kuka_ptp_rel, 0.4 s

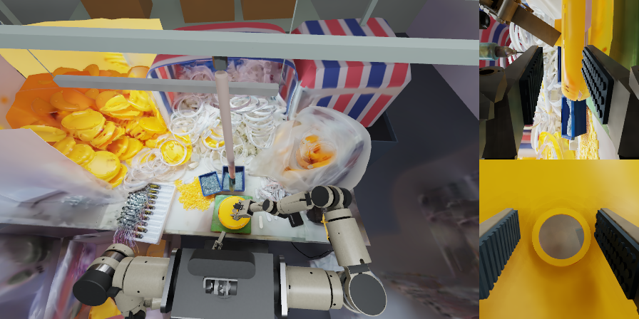R joints 2 101 121 84 16 -5 -84, 331 12 75, 12 52 -85, 97 -24 -1, 48. L joints -46 -95 155 -74 151 62 -29, 202 61 60, 94 -35 1, 1 -1 -100, 26. Camera 33 -43 1219, 48 3 -88, 6 -100 0

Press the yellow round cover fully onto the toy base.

R: PTP_REL {A1 -0.66, A2 0.00, A3 0.02, A4 -0.23, A5 -0.22, A6 -0.34, A7 -0.13}
R: GRIP(48.3)
L: GRIP(24.7)
